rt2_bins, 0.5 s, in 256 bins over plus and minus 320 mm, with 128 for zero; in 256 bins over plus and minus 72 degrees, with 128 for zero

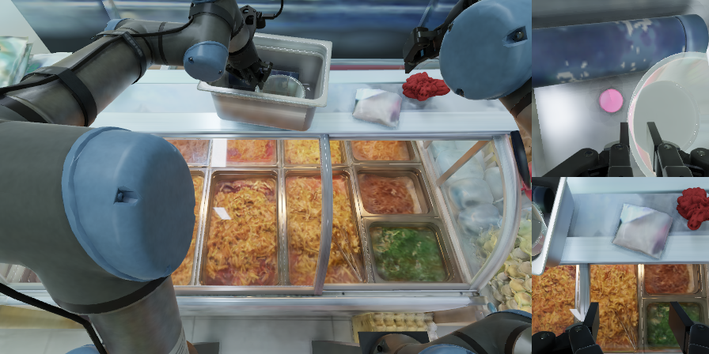R 509 -297 313, 38 0 -93, 0 -100 0, 61. L 694 25 104, 21 -28 -94, -33 -92 20, 18. Camera 72 3 665, 49 0 -87, 0 -100 0

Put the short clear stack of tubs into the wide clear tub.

0 128 128 128 128 128 128 77 132 152 161 128 128 128 132
